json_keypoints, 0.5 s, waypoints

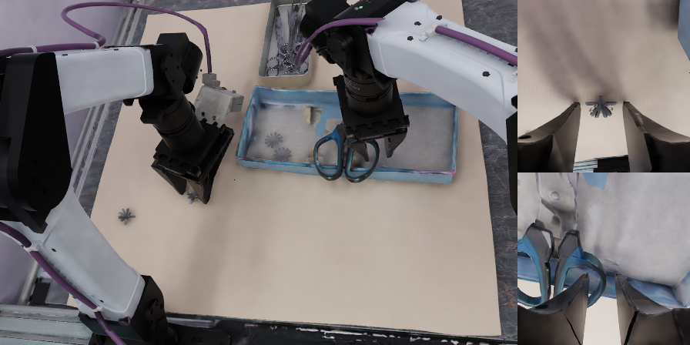R 327 60 45, 19 5 -98, 29 -96 0, 28. L 244 330 16, -1 0 -100, -26 -97 0, 39. Camera -82 -29 703, 45 32 -84, 24 -94 -23
{"right": {"points": [304.6, 53.3, 163.1, 319.9, 82.7, 45.2, 333.8, 36.6, 45.4]}, "left": {"points": [245.6, 329.9, 135.7, 236.7, 301.7, 15.7, 252.0, 358.7, 15.7]}}

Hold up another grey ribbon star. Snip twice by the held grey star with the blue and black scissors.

{"right": {"points": [305.0, 53.6, 160.4, 324.5, 69.7, 42.7, 330.2, 50.5, 42.8]}, "left": {"points": [245.6, 329.9, 135.7, 238.3, 307.6, 15.7, 250.4, 352.7, 15.7]}}
